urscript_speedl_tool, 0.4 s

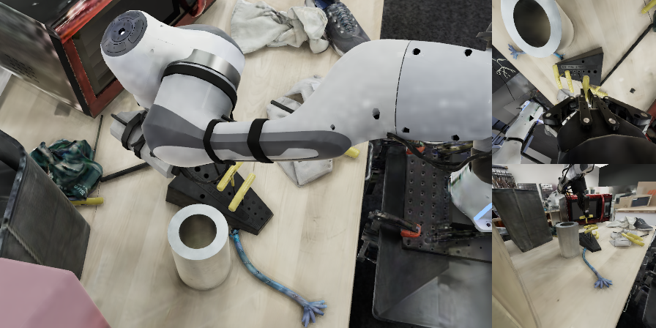R -71 860 544, 25 96 11, -74 12 66, 12. Camera 1026, 0 86 51, 100 1 0

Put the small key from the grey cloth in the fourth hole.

speedl(in_tool([0.002, 0.000, 0.006, 0.00, 0.00, 0.00]), a=5)
rq_move(255)
